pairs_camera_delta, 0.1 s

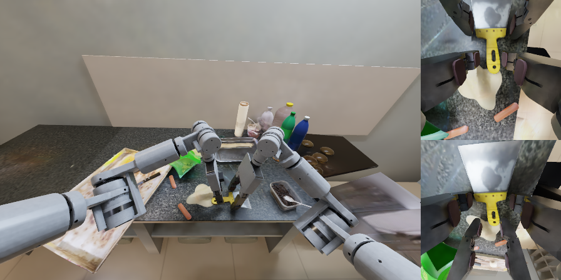R 124 322 803, -27 77 58, -3 60 -80, 100. L 54 309 791, 21 78 59, 4 60 -80, 66. Base. Camera 760, 4 -80 -60

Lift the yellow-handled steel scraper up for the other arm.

R: position x=-3 y=-1 z=+0 rotation rx=+0.2 ry=-3.5 rz=-2.0 grip=+1 | L: position x=+0 y=+0 z=+0 grip=+4 | base forward=+0 left=+0 turn_left=+0.0
